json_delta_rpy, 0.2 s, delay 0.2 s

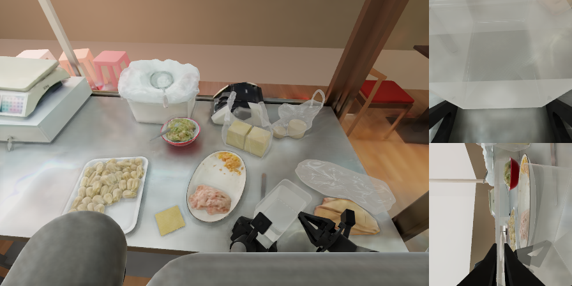R 342 -188 105, 74 67 0, 0 0 -100, 7. L 334 -87 13, 58 -64 -50, -74 -67 -1, 87. Base. Camera 65 61 681, 71 0 -71, 0 -100 0

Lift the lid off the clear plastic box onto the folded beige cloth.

{"right": {"position": {"x": -17.1, "y": -14.6, "z": 0.0}, "rotation": {"roll": 0.2, "pitch": 0.0, "yaw": -2.9}, "grip": 0.03}, "left": {"position": {"x": -1.5, "y": 1.4, "z": 0.3}, "rotation": {"roll": 0.1, "pitch": 0.0, "yaw": -0.4}, "grip": 1.00}}
